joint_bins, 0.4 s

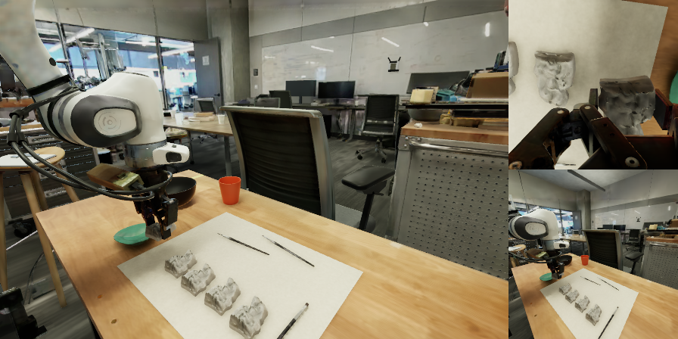R joints 6 13 0 -142 0 156 -1, 472 56 68, 0 0 -100, -14 99 0, 50. Camera 240 -468 387, 70 64 -31, 67 -74 -2

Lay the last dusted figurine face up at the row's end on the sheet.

127 134 127 129 129 133 134 28
